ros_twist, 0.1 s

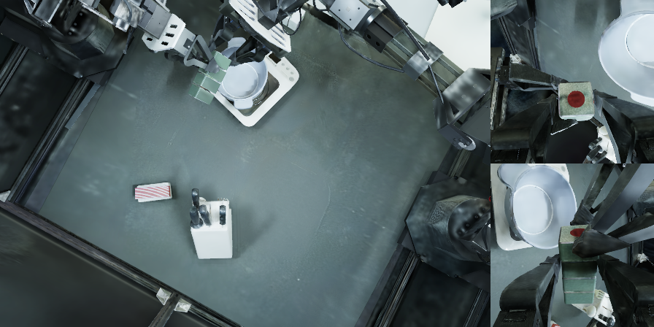R -22 -144 170, -12 73 -67, 15 68 72, 37. L -53 -134 172, 52 -52 -67, -13 73 -67, 36. Camera 152 27 778, -8 -4 -100, -47 88 0

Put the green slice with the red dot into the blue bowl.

right_twist: {linear: {x: -0.005, y: 0.000, z: 0.000}, angular: {x: 0.00, y: 0.00, z: 0.00}}
right_gripper: {position: 0.000}
left_twist: {linear: {x: -0.025, y: 0.000, z: 0.008}, angular: {x: 0.00, y: 0.00, z: 0.00}}
left_gripper: {position: 0.000}
